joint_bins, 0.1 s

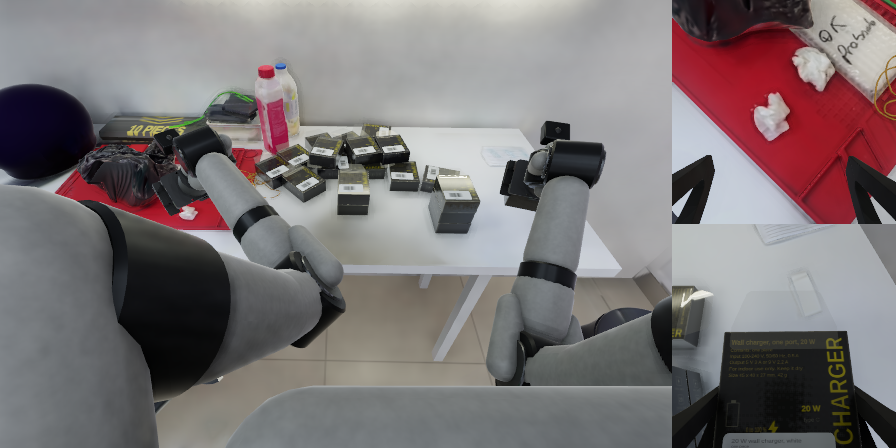R joints -5 -8 19 -118 -23 76 -17, 604 -336 121, 69 -21 -70, -30 -95 0, 73. L joints -19 -29 41 -98 -31 63 4, 605 369 95, 48 43 -76, 67 -75 -1, 84. Torso joints 679. Base. Camera 64 63 562, 70 0 -72, 0 -100 0

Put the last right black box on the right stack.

128 130 123 126 128 132 127 167 128 128 128 128 128 128 128 241 128 128 128 128
